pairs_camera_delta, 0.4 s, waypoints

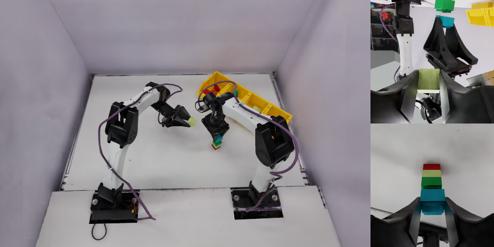R 151 60 965, -4 46 89, 85 -45 28, 31. L 16 -3 929, 77 61 17, 44 -71 55, 31. Camera 947, 0 -51 -86

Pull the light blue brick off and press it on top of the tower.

R: position x=+1 y=+3 z=-1 rotation rx=-0.9 ry=+0.5 rz=-0.2 grip=-31 | L: position x=+0 y=+0 z=+0 grip=-31
